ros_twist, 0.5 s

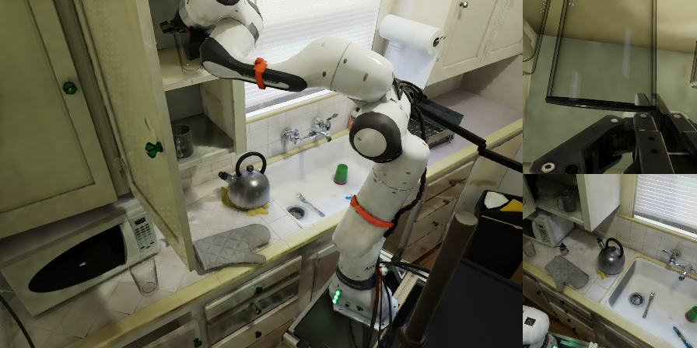R 644 92 809, 87 -21 -44, 20 98 -8, 9. Camera -250 738 1105, 52 -60 -61, -76 -66 0

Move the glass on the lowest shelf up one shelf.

twist: {linear: {x: 0.025, y: -0.007, z: -0.035}, angular: {x: -0.01, y: 0.00, z: 0.01}}
gripper: {position: 0.000}
